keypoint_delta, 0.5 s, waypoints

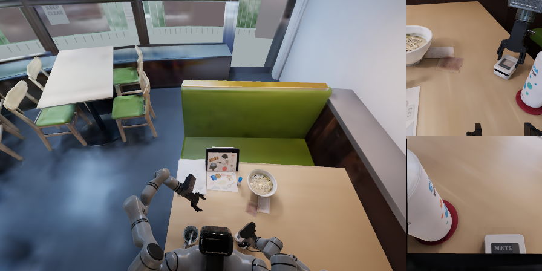R 271 1245 245, -19 94 28, 82 0 57, 62. L 19 1132 414, 68 71 -20, -29 1 -96, 64. Camera 1288, 2 76 65, 100 -2 0

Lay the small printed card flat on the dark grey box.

R499504500496501498504501503 L500500500499500496501500504
